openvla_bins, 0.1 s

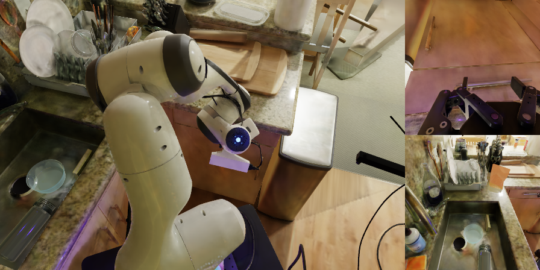R 105 15 1137, 1 0 100, -97 -24 1, 82. Camera 1003, 1 -61 -80

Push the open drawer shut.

done
